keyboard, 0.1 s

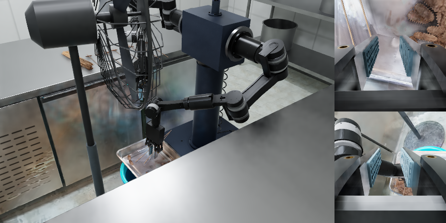R -124 781 1276, 5 61 -79, -66 61 43, 28. L -77 1115 1215, -8 100 5, 77 10 -63, 29. Camera 1522, 0 56 83, 100 0 0

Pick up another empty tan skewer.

R> z2 L> w5 q1
